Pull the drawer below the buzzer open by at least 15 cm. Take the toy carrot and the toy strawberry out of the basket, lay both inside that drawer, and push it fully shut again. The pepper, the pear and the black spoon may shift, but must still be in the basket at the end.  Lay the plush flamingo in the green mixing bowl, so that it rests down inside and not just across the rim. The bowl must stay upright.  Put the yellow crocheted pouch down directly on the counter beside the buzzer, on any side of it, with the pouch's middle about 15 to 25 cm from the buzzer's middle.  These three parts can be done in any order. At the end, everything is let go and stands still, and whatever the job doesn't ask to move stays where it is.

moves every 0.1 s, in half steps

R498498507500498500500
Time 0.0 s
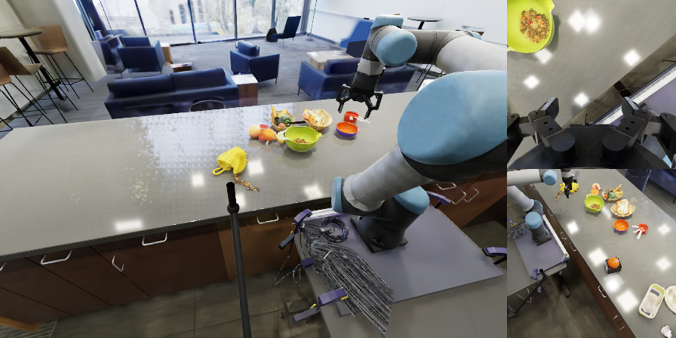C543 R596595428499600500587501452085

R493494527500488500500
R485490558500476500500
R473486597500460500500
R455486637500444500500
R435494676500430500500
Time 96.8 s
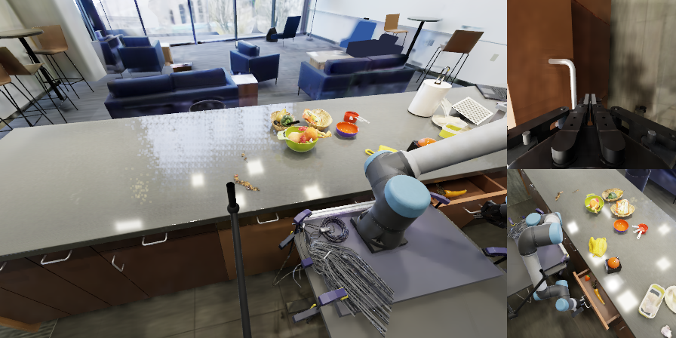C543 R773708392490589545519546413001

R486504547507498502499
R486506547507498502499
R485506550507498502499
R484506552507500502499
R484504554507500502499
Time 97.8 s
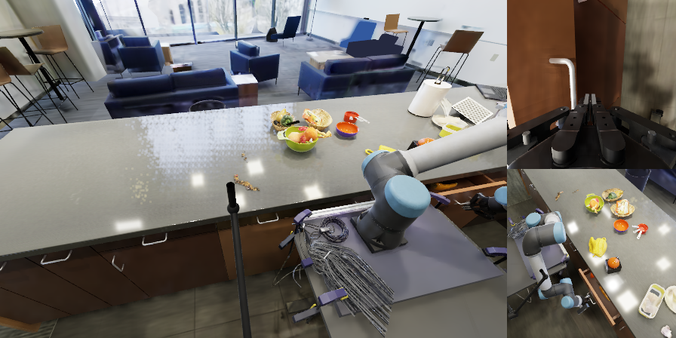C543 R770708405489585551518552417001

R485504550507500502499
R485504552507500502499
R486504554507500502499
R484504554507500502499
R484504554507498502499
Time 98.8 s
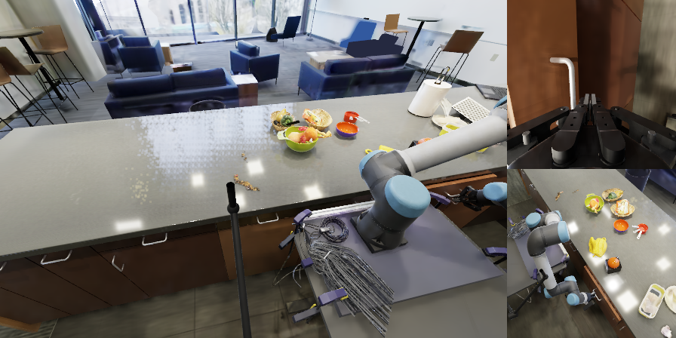C543 R767709418488582556518557420001

R486502554
R486502554
R486502554502500501499
R488502545
R489502541
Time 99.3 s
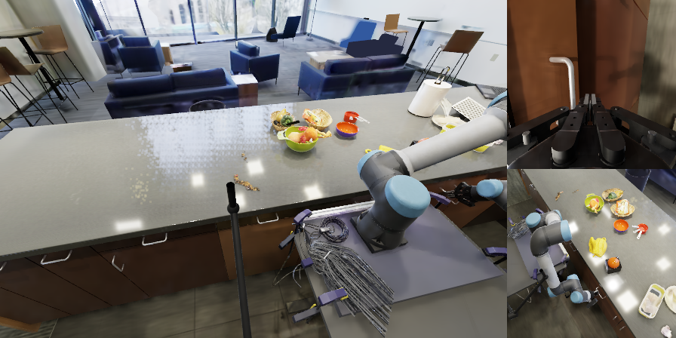C543 R765709425487581557517558420001

R491502536
R492502531
R494500529
R493500527
R494500522
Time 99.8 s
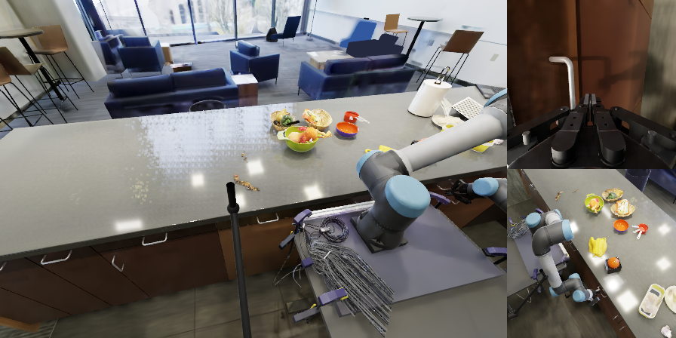C543 R764709429487581557517558421001

R495500518
R497500513
R497500511
R497500511
R500488494
R504478476498498499499
R504452462495498497499
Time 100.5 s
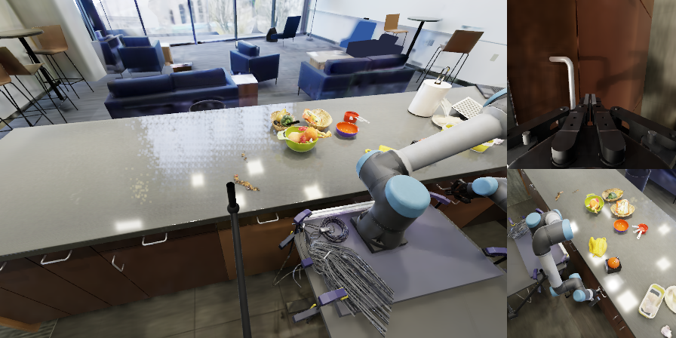C543 R764708429487581557517558420001

R504428449493498498499
R500396440489498497540
R494370435486500496540
R481350439484500496540
R468338445484500496540
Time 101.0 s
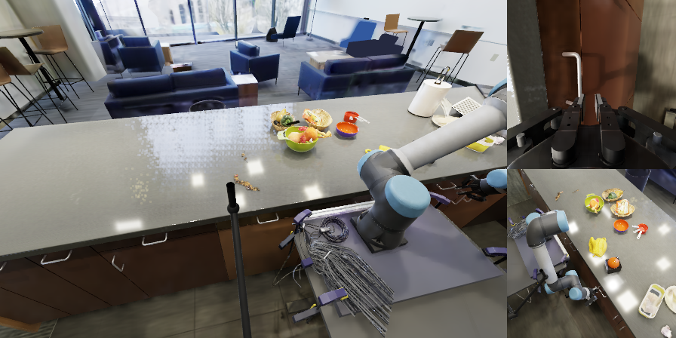C543 R764693421488585552518553417023

R458342454484500496540
R453348459486500496540
R461388472489500497540
R472424481493500498540
R484456488496500499531
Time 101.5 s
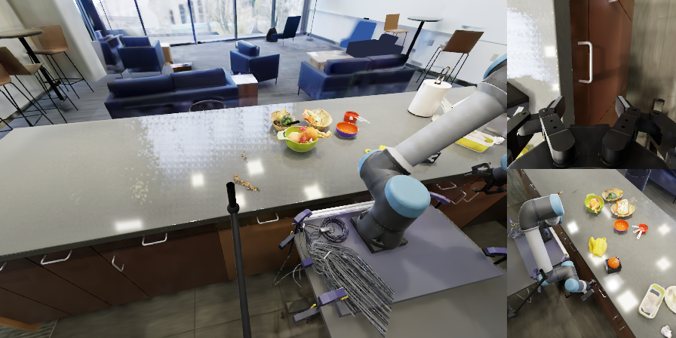C543 R758674415489588547519548414074

R492476492498500499516
R495488495498500501505
R497494497
R497496497
hold
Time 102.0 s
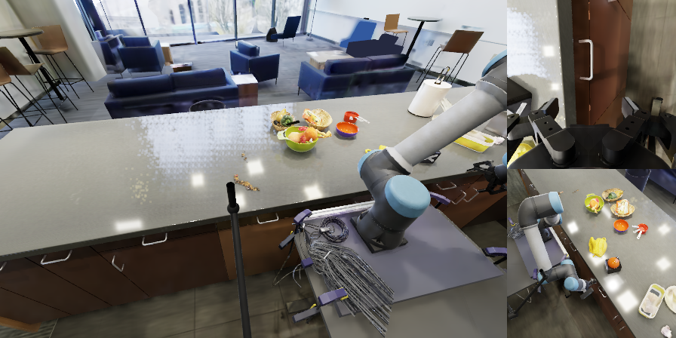C543 R758672415489588546519547414085

hold
hold
hold
hold
hold
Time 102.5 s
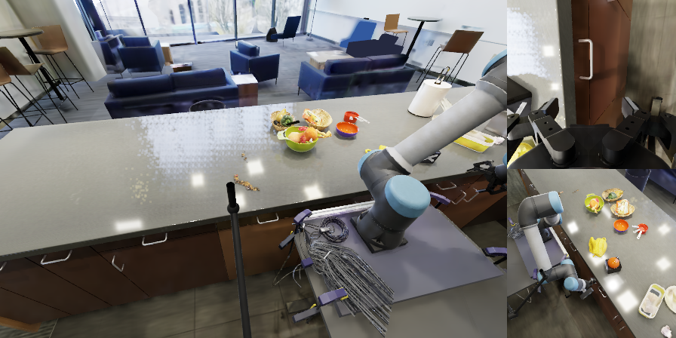C543 R757672414489588545519547414085

hold
hold
hold
hold
hold
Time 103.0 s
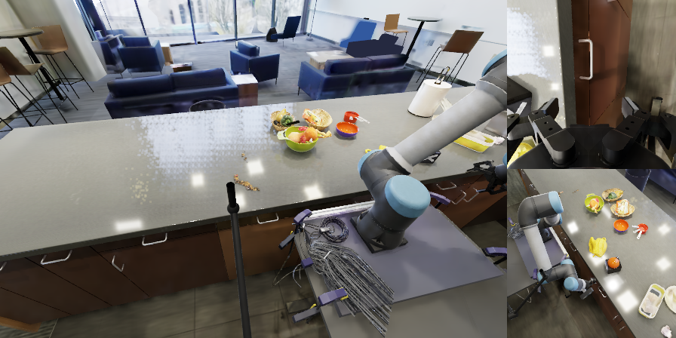C543 R757672414489588546519547414085

hold
hold
hold
hold
